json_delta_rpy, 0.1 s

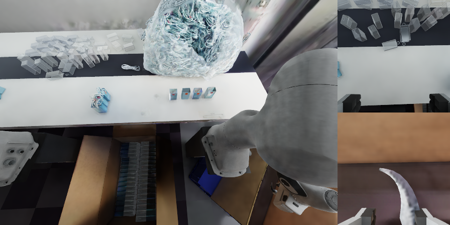R -267 -876 -253, -9 -12 -99, -73 68 -1, 40. L 327 467 326, 0 -1 -100, -2 -100 1, 78. Camera -76 -224 523, 41 -1 -91, -4 -100 0

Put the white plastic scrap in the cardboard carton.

{"right": {"position": {"x": 0.1, "y": -0.1, "z": -5.5}, "grip": 0.46}}
